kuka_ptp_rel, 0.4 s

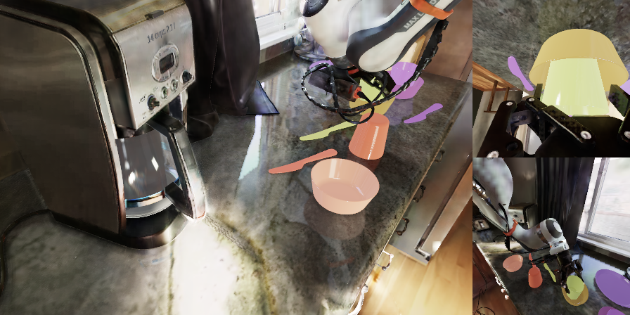R joints -10 21 -5 -117 -54 120 126, 503 -298 60, -24 -68 -69, 96 -28 -6, 88. Camera 256 542 424, 52 -60 -60, -75 -67 1

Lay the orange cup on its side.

PTP_REL {A1 1.06, A2 -5.72, A3 0.83, A4 0.22, A5 6.05, A6 -2.64, A7 -5.67}
